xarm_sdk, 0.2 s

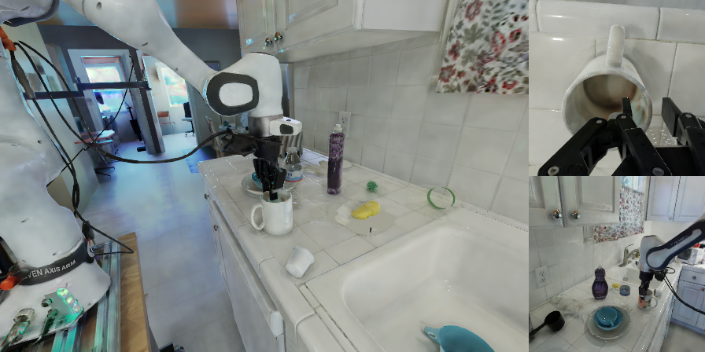R 504 -125 91, 1 0 -100, 4 100 0, 36. Camera 217 -602 377, 46 80 -38, 85 -52 -7
arm.set_servo_cartesian([504.0, -124.7, 91.1, -179.8, 0.4, 177.5])
arm.set_gripper_position(348)

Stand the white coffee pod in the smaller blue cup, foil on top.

arm.set_servo_cartesian([501.6, -123.9, 105.7, -179.9, -0.3, 177.7])
arm.set_gripper_position(642)
